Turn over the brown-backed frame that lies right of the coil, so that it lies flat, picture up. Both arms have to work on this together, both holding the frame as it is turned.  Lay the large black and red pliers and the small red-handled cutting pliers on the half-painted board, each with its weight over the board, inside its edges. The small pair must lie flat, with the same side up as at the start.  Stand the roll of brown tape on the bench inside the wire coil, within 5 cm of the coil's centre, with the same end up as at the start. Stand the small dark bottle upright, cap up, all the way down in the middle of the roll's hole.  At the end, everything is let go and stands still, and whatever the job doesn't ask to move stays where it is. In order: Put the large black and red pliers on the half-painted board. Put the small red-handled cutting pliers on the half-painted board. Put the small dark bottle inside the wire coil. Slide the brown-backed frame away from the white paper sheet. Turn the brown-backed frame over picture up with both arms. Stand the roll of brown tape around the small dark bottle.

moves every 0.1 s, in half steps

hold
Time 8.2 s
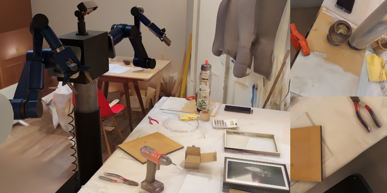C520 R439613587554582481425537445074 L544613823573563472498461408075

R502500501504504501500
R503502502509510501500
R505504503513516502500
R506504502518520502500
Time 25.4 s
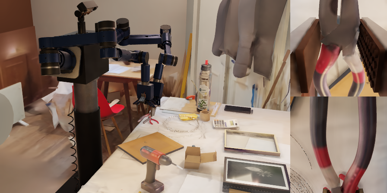C520 R500685688500600500410500543074 L507690706481590461590500457026

R499480494
R499478494
R499488497
hold
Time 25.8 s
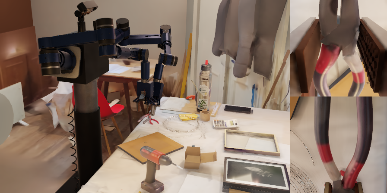C520 R500682687501600500410500543074 L507690706481590461590500457026

hold
hold
L507502504
L523506523499496504490
L544510546499488509490
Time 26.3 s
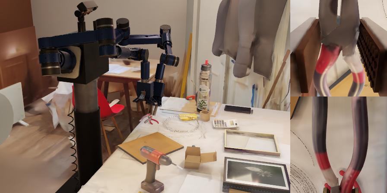C520 R500682687501600500410500543074 L511691709480590460591502459026

L566516568499482509490
L580520589499478509490
L592524614499474509490
L596524634498470506490
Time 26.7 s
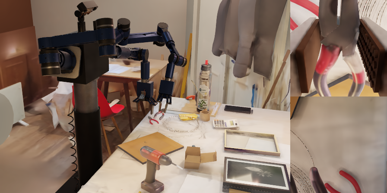C520 R500682687501600500409500543074 L528695730481588455596507475026

L598522649499468504490
L599522669502466501490
L592516676504466498490
L580510676505468496490
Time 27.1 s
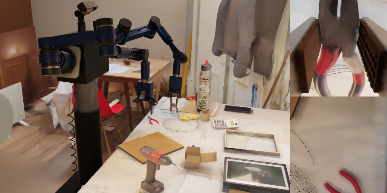C520 R500682687501600500409500543074 L548698764492588453600507498026

L568504672506470494490
L554498661510474492490
L540494635510480492490
L529492601506486494490
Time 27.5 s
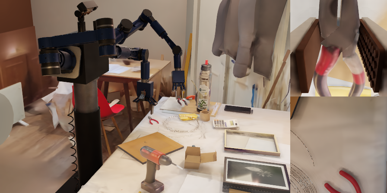C520 R500682687501600500409500543074 L558698795505590457599502514026

L515494560504490498490
L506498523
L502500504
hold
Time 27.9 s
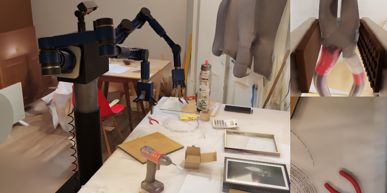C520 R500682687501600500409500543074 L560697800507591459598501518026

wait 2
L500508500
L500516500
L497520501
L497518501
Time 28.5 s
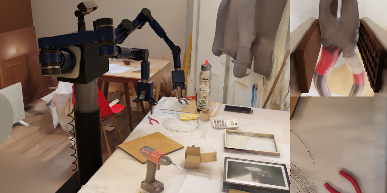C520 R500682687501600500409500543074 L559700800507591459598501518026

L500518500
L500518500
L498512499
L500510500
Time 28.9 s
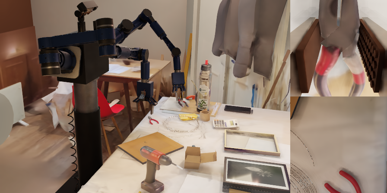C520 R500682687501600500409500543074 L559703800507591459598501518026

L500508500
L498506499
L500502500501502498514
L500500500501502498514
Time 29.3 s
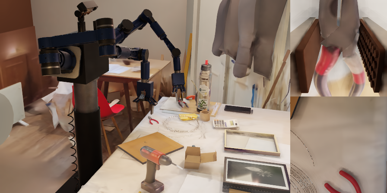C520 R500682687501600500409500543074 L560704800507591459598501517031

L500500500500500500513
L500502500500500500505
hold
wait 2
L500492500
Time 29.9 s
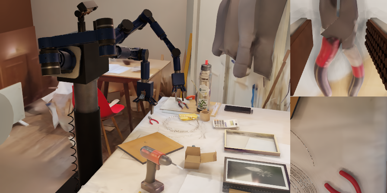C520 R500682687501600500409500543074 L560704800507591459598500517038

L500486500
L502480501500500500537
L500474500500500500537
L502472501498500499526
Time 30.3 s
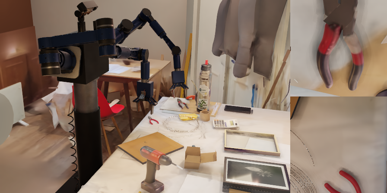C520 R500682687501600500409500543074 L559700800507591459599501517070

L502472501498500499509
L502472501
L503474499
L503484499
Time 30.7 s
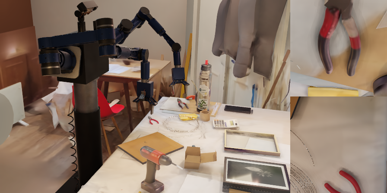C520 R500682687501600500409500543074 L560695800507591458598500517075

L500496500
hold
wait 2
L498500496
L492502483499500504500
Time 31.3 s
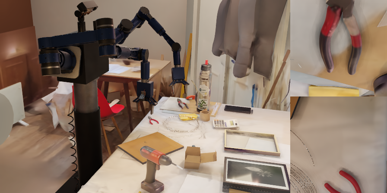C520 R500682687501600500409500543074 L559694799506591458598501517075

L483504467499500509500
L473506453498500511500
L463506440497502512500
L455506430497502515500
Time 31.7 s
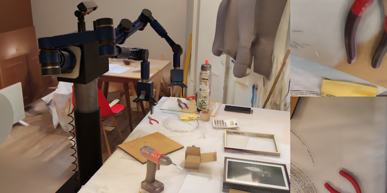C520 R500682687501600500409500543074 L552695788498590457598510518075

L449504425501502517500
L441502420502504518500
L437500415502504518500
L434500415505504518500
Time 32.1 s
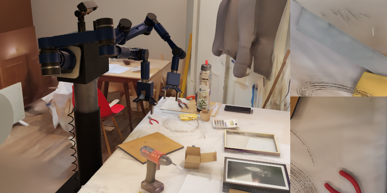C520 R500682687501600500409500543074 L539696772485590459596524517075

L431498420509506516500
L432498426513506513500
L433496431514504512500
L435494435516504508500
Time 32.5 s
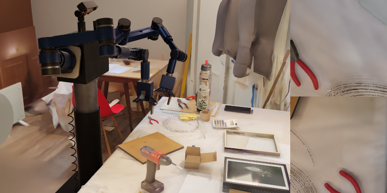C520 R500682687501600500409500543074 L525696757474592469593532518075

L438494442518504505500
L443494448517502499500
L450492452518500495500
L458490458520500492500
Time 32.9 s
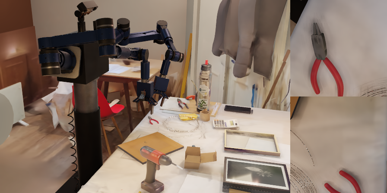C520 R500682687501600500409500543074 L514694747475595483593528524075

L465490462517500489500
L471490464513498487500
L475490469514496486500
L482490473513496484500
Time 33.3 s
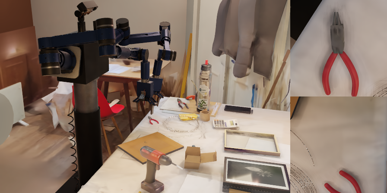C520 R500682687501600500409500543074 L508693741485599495594516530075

L484490473508498484500
L489490476506498484500
L493490481506496487500
L494492484505496489500
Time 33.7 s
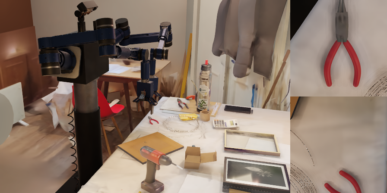C520 R500682687501600500409500543074 L506691737496600500594504534075

L494494487501498491500
L497496493
hold
hold
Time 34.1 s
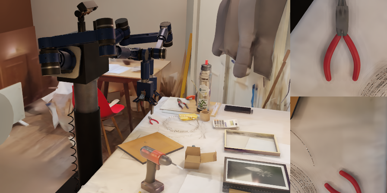C520 R500682687501600500409500543074 L506690735499600500594501534075

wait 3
L502510497500500500492
L503520495500500500492
L503522495500500500484
L503522495500500500489
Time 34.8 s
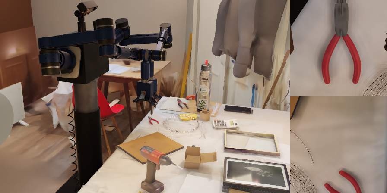C520 R500682687501600500409500543074 L507693734499600500594501534060

L502522497500500500484
L502522497502500501490
L502522497502500501485
L501524498500500500491
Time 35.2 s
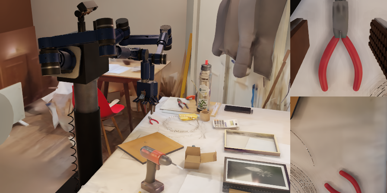C520 R500682687501600500409500543074 L507698733499600500594501534041

L500524500500500500490
L500524500500500500495
L500524500
L500524500
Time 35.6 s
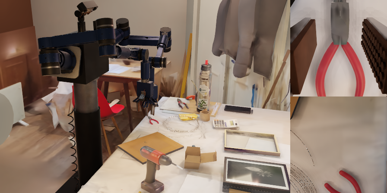C520 R500682687501600500409500543074 L508703733499600500594500534033

L500520500
L497520501
L497516501
L500512500
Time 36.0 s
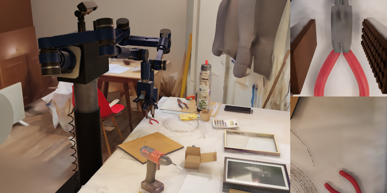C520 R500682687501600500409500543074 L507707733499600500594501534033

L500508500500500500468
L500502500500500500468
L500500500500500500480
L500500500500500500486
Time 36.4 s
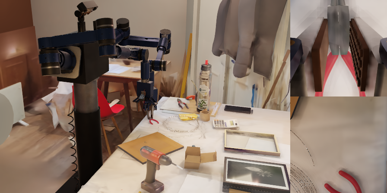C520 R500682687501600500409500543074 L507708733499600500594500534015

L500500500500500500486
L500500500500500500486
L500496500
L500490500
L500482500
L500474500
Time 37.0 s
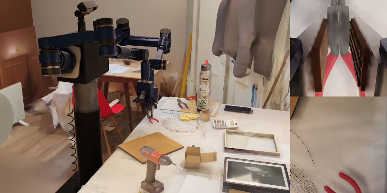C520 R500682687501600500409500542074 L507705733499600500594500534015

L502472501
L503474499
L501472498
L500472500
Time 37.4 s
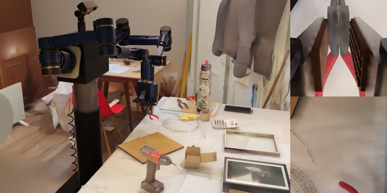C520 R500682687501600500409500542074 L507699733499600500594500534015

L501484498
hold
hold
hold
L504500505
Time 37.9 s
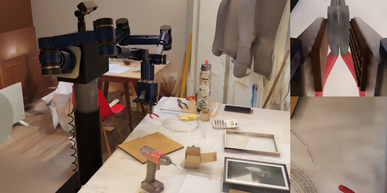C520 R500682687501600500409500542074 L508698733500600500594500534015

L516502513499504502490
L529502524499506502490
L541504539501508503490
L551504553501510503490
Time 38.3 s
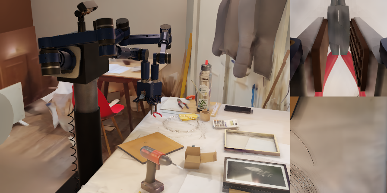C520 R500682687501600500409500542074 L515698740498600500596502528015

L561506567498510503490
L566506578498512503490
L566504589499512502490
L565504598498514499490
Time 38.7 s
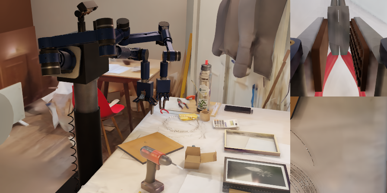C520 R500682687501600500409500542074 L528699757496600499599504516015

L562504606498516499490
L556502611500514500490
L548498611501514498490
L544496611501514498490
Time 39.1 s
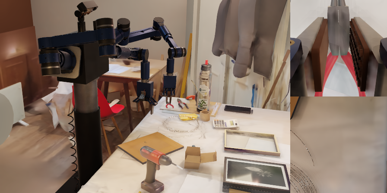C520 R500682687501600500409500542074 L539699780497600499600503503015

L536496605501512498490
L528494595502510497490
L521492584502510497490
L515494572502508497490
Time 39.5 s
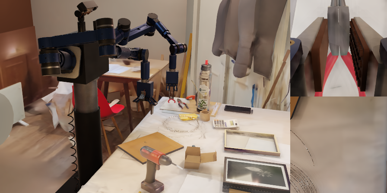C520 R500682687501600500409500542074 L545698799499600500600501494015

L511496553501506498490
L506496530
L502498511
hold
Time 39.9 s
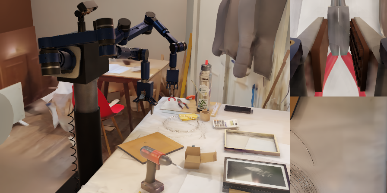C520 R500682687501600500409500542074 L546697804499600500600501491015

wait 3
L500508500
L500516500
L499518502
L499520502
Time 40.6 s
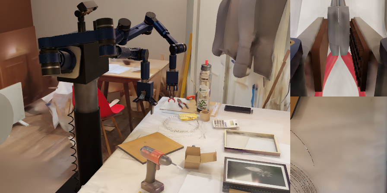C520 R500682687501600500409500542074 L545700804499600500600501491015

L500518500
L500516500
L500514500
L500510500
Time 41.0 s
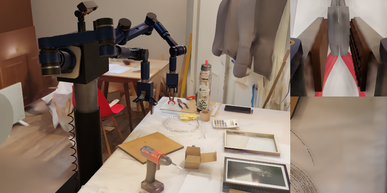C520 R500682687501600500409500542074 L546704804499600500600501491015

L498508499
L500506500
L500502500500500500514
L500500500501500498514
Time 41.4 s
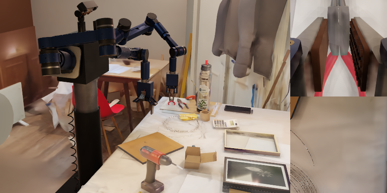C520 R500682687501600500409500542074 L546705805499600500600501492020

L500500500501500498512
hold
hold
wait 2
L500494500
